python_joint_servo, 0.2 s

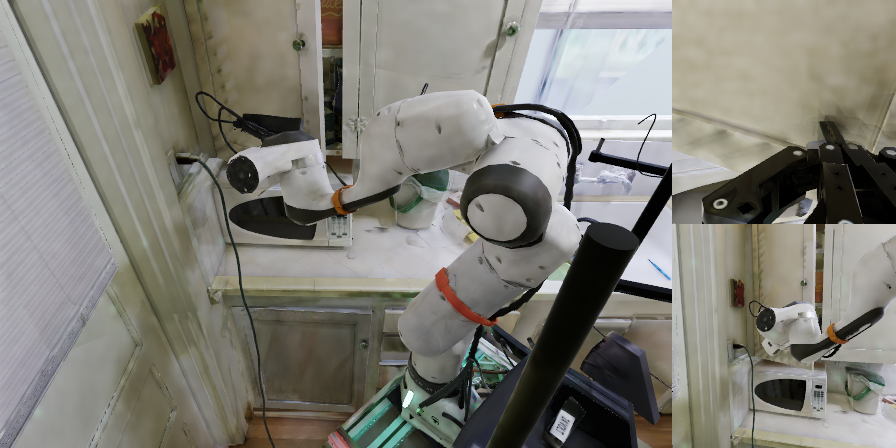R joints 5 -24 13 -138 -73 120 -72, 533 -16 447, 58 -72 -37, -78 -62 -1, 0. Camera -235 494 940, 60 -51 -62, -65 -76 0
arm.servo_j([0.096, -0.420, 0.224, -2.407, -1.279, 2.090, -1.259])
arm.gripper.move(0.000)

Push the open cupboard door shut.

arm.servo_j([0.021, -0.424, 0.067, -2.441, -1.480, 2.339, -1.275])
